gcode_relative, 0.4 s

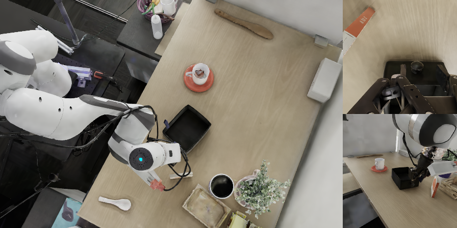R 581 -75 81, 9 27 -96, -95 31 0, 49. Camera 683 -221 1292, -12 23 -97, 91 41 -1

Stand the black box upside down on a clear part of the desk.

G91 G1 X4.2 Y17.4 Z-32.7 A0.1 B0.1 C0.0 S48.6
